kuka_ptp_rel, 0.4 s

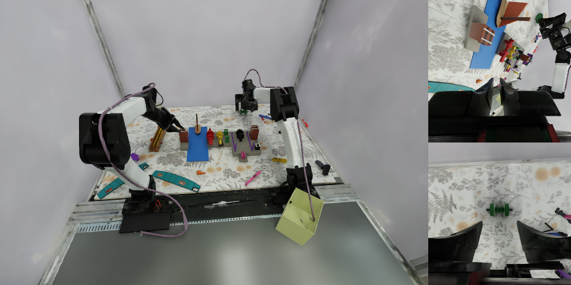R joints 11 139 114 -22 10 8, 601 -206 55, 70 -3 -71, -3 -100 1, 85. L joints -6 75 59 -41 27 -47, 291 179 177, 44 -49 -75, 38 -65 65, 17. Camera -381 67 707, 73 -6 -69, -8 -100 0

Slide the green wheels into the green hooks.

R: PTP_REL {A1 -0.35, A2 5.12, A3 5.80, A4 -0.76, A5 -0.30, A6 0.11}
R: GRIP(85.3)
L: GRIP(18.3)
